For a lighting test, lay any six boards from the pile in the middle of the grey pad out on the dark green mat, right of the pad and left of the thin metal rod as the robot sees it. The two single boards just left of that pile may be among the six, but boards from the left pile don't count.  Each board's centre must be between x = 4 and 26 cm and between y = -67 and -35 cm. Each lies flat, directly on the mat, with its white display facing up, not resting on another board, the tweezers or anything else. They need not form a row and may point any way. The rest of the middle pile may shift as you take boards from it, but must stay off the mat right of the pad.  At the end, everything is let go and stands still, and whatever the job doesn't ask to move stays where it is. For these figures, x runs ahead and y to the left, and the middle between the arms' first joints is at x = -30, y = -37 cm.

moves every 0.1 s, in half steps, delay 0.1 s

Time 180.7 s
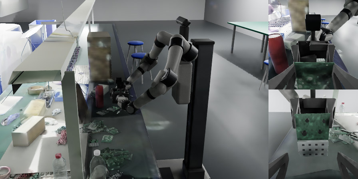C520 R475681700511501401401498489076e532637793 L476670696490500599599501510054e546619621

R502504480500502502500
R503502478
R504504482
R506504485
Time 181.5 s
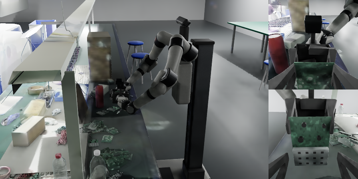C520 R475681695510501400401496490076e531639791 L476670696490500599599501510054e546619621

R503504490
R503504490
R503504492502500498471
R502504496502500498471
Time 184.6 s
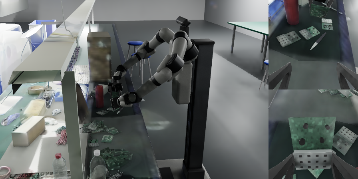C520 R466690727510562422402494482054e529614802 L476679669480551583594487530072e553596615

R480510570539496509490 L494508451465490488500
R480508570540496507490 L492508451465490488500
R482510572540498507504 L492508451465488488500
R480508572539498509500 L492508451465488488500
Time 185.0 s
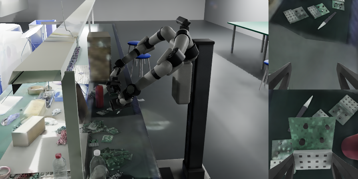C520 R462693741508581442403494478054e529607802 L476683659481572567590486541072e553589616

R480510572539496509490 L493508457465490488500
R480508570540496507490 L493508459465490488500
R480508570540496507504 L493508457465490488500e489490507
R478508570539496509500 L493508455465490488500e485494508
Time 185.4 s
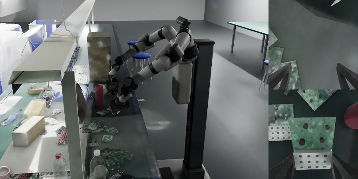C520 R458695756504595468404495474054e528602802 L476686650486588545585488551072e551586618

R478510566538498506490 L491508455467490488500
R481512564538498506490 L493512455465490486500
R484526549530498505504 L490508449463490488500
R490540535520498502500 L490508450465490488500
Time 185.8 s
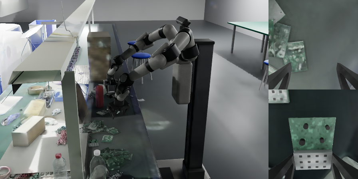C520 R454698768499600493404497471054e527601800 L476689641493597523580491559072e546586621

R496542518510498501500 L491514453467490488500
R505538507 L493516457469492490500
R504524500502500500490 L495512469477494493500
R500514502 L496516483488498499500
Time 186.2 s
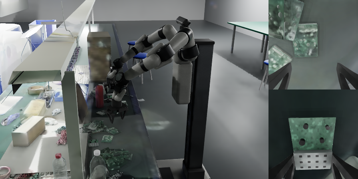C520 R454705771499600497404498471054e525604798 L475692634500600504576497565072e541587625

R500510502500500500504 L497518488494498499500
R500508504 L499520488
R502508504 L499518492
R500504500 L497514492
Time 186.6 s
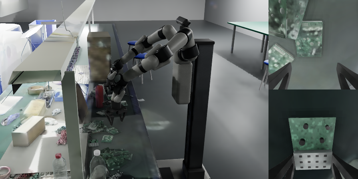C520 R454707771499600498404498471054e525606798 L475695633501600502576498565072e539589626

R498502498 L495510491496500502500
R498504500500500500490 L495508493
R498504502 L494506495
R500506502500500500504 L495502493
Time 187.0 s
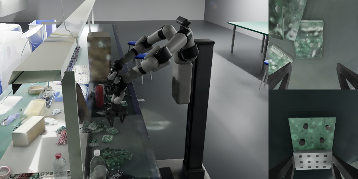C520 R454708771499600498404498471054e524606798 L475697632501600501576498565072e538590626

R500508502 L493498493
R498506500500500500521 L493496495
R498502500500500502521 L493496495
R498500500500498502514 L496498496
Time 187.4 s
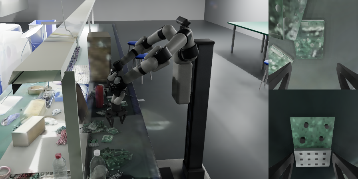C520 R454709771499600498404498471073e524607797 L475698632501600501576499565072e538591627

L496498498
hold
hold
hold
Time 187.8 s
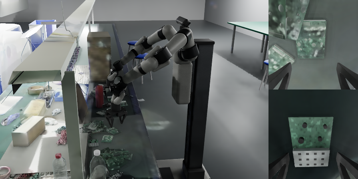C520 R453709771499600498404498471074e524607797 L474697631500600500576500565072e538591626

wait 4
L498516496504498504500
L497534492509496507500
L505544491510496503500
L514546485506494501500
L505534494
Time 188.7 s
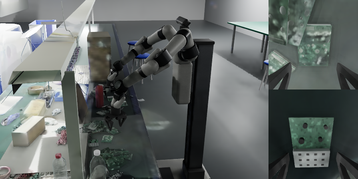C520 R453709771499600498404498470074e524607797 L473704631496600505575500567072e538595626

L502526498
L502520498
L501518506
L501514506
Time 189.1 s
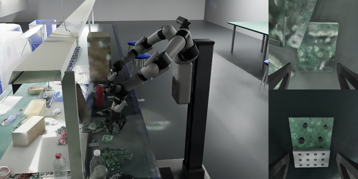C520 R453709771499600498404498470074e524607797 L473708630495600506574500567072e538598626

L502512502
L502508500502500500475
L502504500502500500475
L504504500500500500487
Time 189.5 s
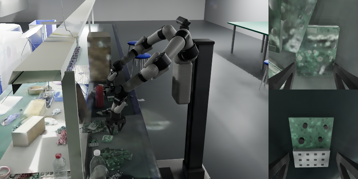C520 R453709771499600498404498470074e524607797 L473709630495600506574500567054e537599626

L504504502500500500493
L504504500500500500493
L504504500500500498493
L521500508
L538496516
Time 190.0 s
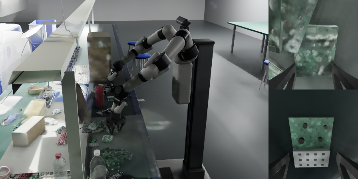C520 R453709771498600498404498470074e524607797 L473709631494600506574500567054e538598625

L540462523
L533430524
L508414537
L492414549
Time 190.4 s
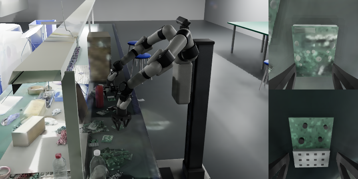C520 R453709771498600498404498470074e524607797 L481700637496600507574498567054e542592623

L496452534
L499482512
L501496494
L501498494
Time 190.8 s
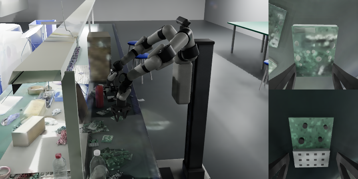C520 R453709771498600498404498470074e524607797 L480694643495600507575499567054e543588623

L500496496
L500496496
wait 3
R500476498 L499494508506502505490
R500452498 L500488518513504508490
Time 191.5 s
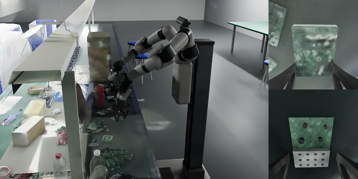C520 R454708770498600497405498470074e525606798 L480694642495600507574499567054e544587622

R506440483486502496500 L498478532523508511490
R510440467475506493500 L495470542529512511490
R510466479483504494500 L497478528519508508490
R515472472481502494500 L497478528521508510490
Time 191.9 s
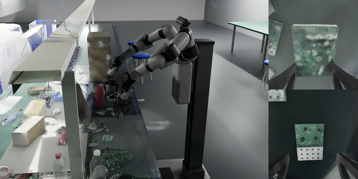C520 R454697766500599486404496472074e527601801 L480690648489597522578494563054e549585620

R522464452469502492500 L495470544529512513490
R521456444463502492500 L498474550533512514490
R522460450465504490500 L495478548532512516490
R526464451465504488500 L498490550535514514490
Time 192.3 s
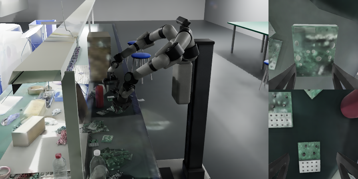C520 R457689754504593462403494475074e529600803 L478684656481588542583492555054e553585617

R524462446465504490500 L502500549533514512490
R522460446465504490500 L500502548533512512490
R522460446463502490500 L499500546533512514490
R522460448463502490500 L499502542533512514490
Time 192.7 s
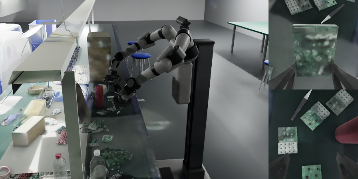C520 R461680743509579439403494478074e531600805 L477683666477574564589489545054e554589615

R524462448465502490500 L501502542533512514490
R524466446465502490500 L501502544533512514490
R523468444463504490500 L501502546533514514490
R522482446463504490500 L500502550533514514490
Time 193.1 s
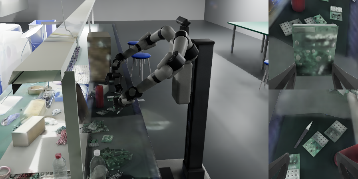C520 R466672731512560421402495481074e532604806 L476682674476555580593489535054e553598615

R522494446463504490500 L502502551533514514490
R523500444463502490500 L502502551533514512490
R521500438463502490500 L502502551535514514490
R519500442463504490500 L502500551535514514490
